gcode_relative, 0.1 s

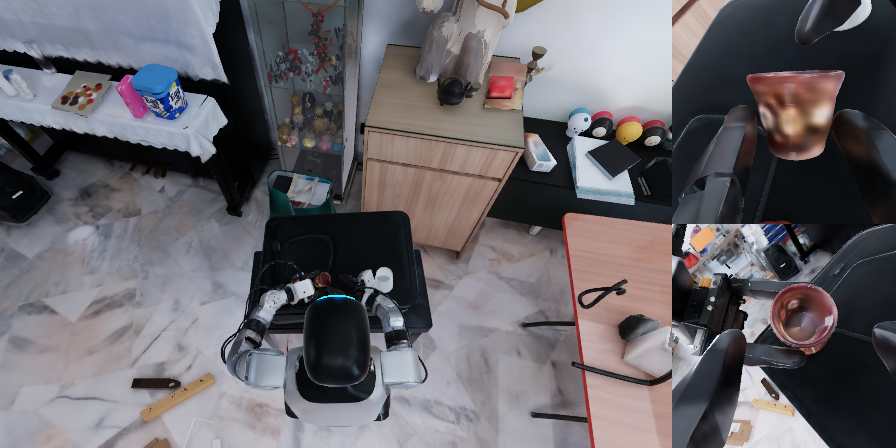R 288 -7 809, 51 85 -15, 71 -51 -49, 69. L 310 50 788, 49 -77 -41, -86 -35 -37, 40. Camera -134 -16 1846, 53 1 -85, -1 -100 -2

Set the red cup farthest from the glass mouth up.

T1 G91 G1 X1.9 Y2.4 Z-0.3
T2 G91 G1 X0.0 Y0.0 Z0.0 A0.0 B0.0 C0.0 S27.5
